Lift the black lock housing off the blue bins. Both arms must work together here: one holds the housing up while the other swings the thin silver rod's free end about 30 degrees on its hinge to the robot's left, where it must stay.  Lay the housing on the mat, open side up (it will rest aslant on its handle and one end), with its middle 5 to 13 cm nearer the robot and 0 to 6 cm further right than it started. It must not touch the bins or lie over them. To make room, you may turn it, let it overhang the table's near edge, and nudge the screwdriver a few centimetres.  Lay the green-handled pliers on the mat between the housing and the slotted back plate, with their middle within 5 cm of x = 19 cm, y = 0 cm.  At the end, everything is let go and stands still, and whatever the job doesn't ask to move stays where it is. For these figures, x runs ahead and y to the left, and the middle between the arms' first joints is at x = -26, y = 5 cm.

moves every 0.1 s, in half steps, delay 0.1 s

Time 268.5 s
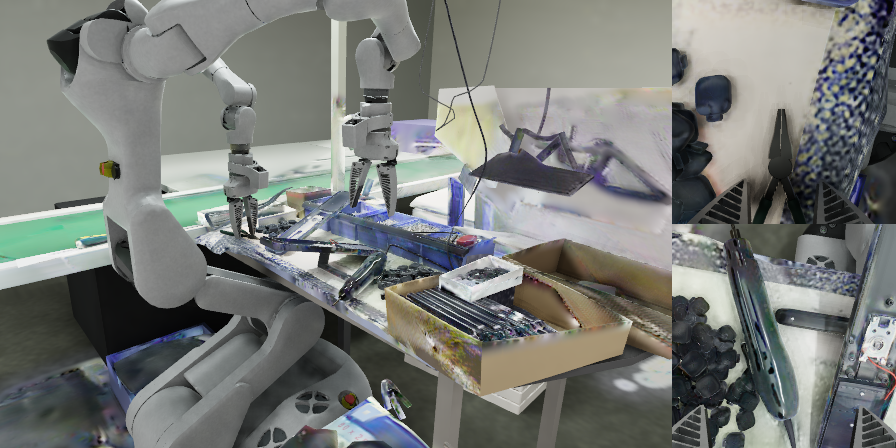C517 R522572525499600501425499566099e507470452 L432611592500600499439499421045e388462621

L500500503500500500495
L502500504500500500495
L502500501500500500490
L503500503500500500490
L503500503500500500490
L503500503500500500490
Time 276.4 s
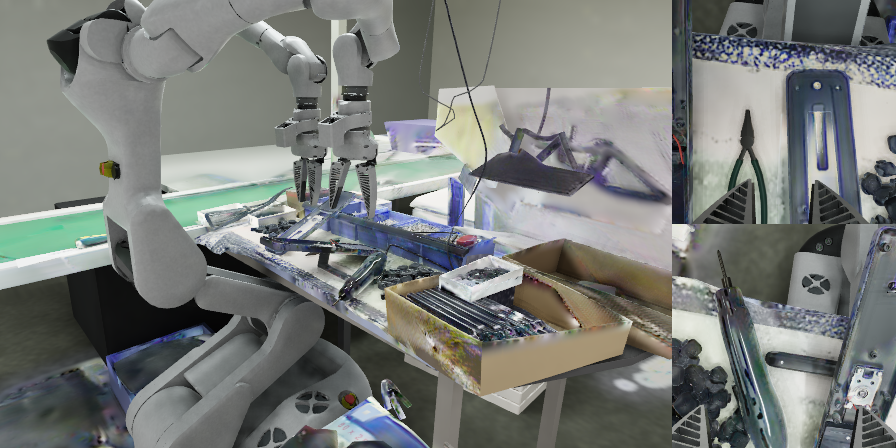C517 R509571515498600501425498566099e502471440 L480578568499600500428499569038e414447593

R505496504
R503500500
hold
hold
hold
hold
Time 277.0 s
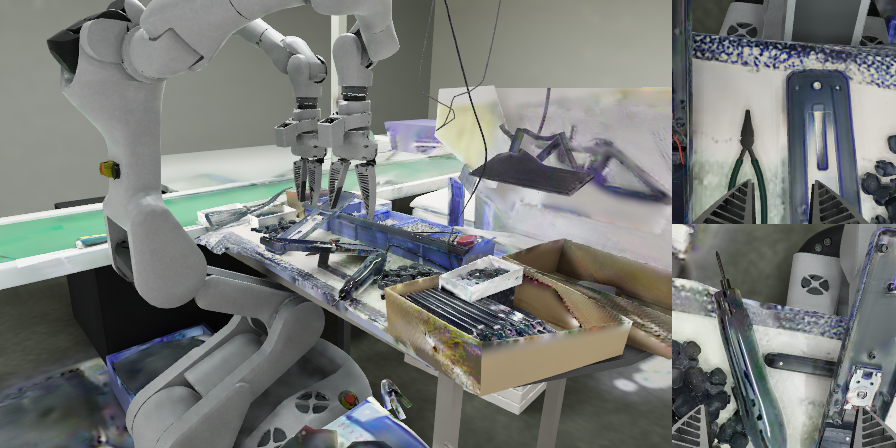C517 R509570516499600501425499566099e502470440 L480578568499600500428499569038e414447593

hold
hold
hold
hold
hold
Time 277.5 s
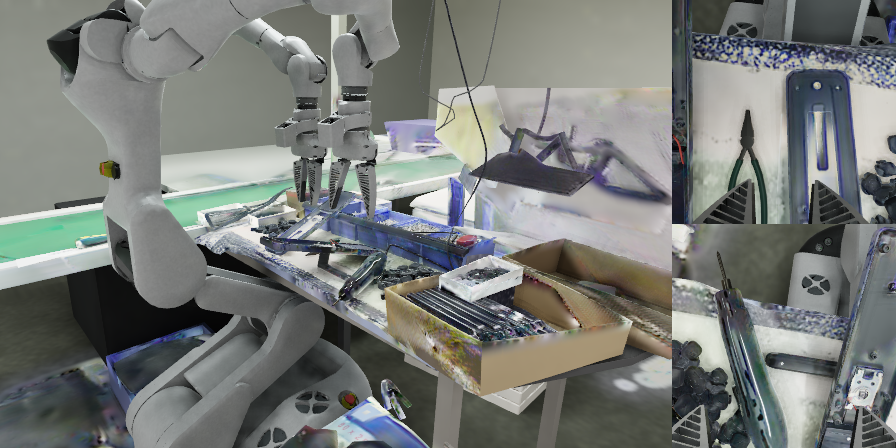C517 R509570516499600501425499566099e502470440 L480578568499600500428499569038e414447593

hold
hold
hold
hold
hold
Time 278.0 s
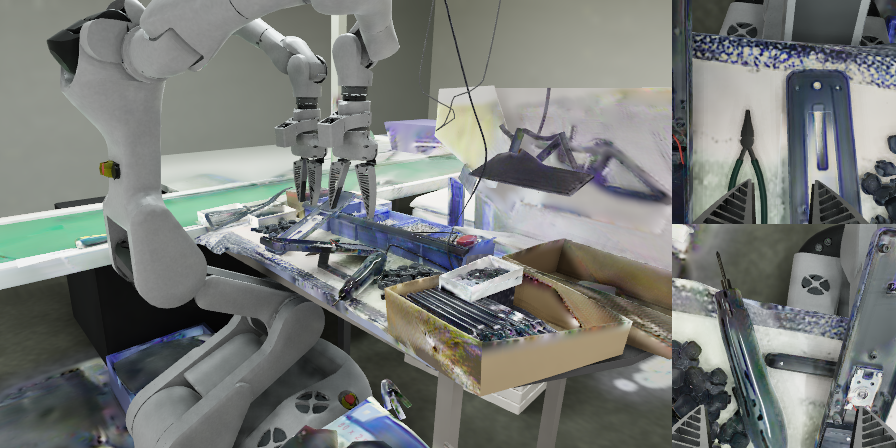C517 R509570516499600501425499566099e502470440 L480578568499600500428499569038e414447593

hold
